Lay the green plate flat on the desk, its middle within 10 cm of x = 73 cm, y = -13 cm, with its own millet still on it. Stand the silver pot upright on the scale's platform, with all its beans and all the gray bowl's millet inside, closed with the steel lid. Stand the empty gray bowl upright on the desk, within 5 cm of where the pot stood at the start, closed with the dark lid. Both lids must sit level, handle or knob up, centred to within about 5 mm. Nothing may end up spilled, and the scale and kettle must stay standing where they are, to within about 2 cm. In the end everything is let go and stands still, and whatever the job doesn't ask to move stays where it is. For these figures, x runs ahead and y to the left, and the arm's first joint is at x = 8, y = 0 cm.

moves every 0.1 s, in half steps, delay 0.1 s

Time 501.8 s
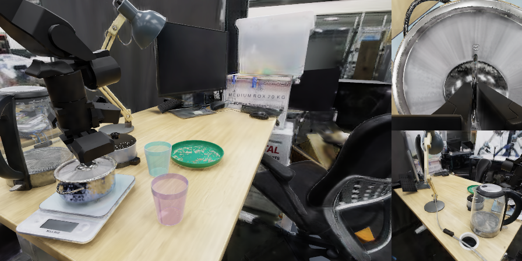C519 R445559350497598521572516432002

R496502505
R494502499
R498504497
R502504496
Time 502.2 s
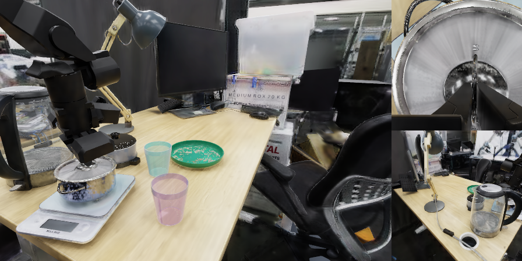C519 R444559350497598521572516433002

R503504498
hold
hold
hold
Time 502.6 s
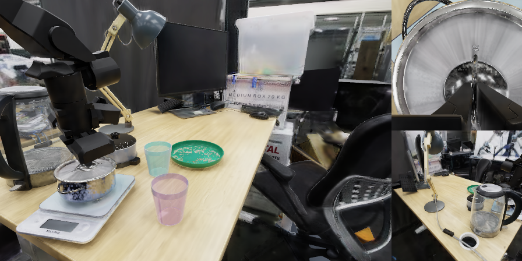C519 R445559350497598521572516432002

R500500500500500500514
R500500500500500500512
R500500500500500500510
R500500500500500500495
R500484500
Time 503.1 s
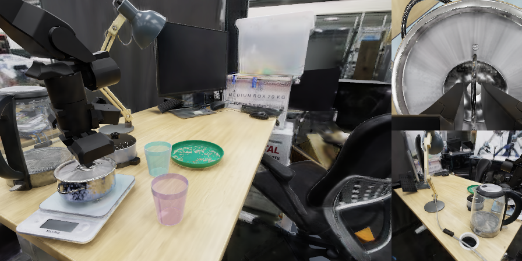C519 R445559350497598521572516432012

R500468500
R500442500502500499530
R499426498502500499530
R500418500502500499540
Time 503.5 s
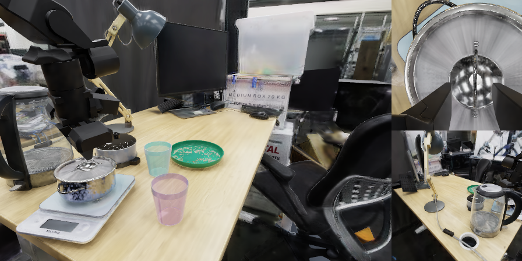C519 R445552350497598521572516432036

R500418500500500500524
R500452500500500500515
R500482500
hold
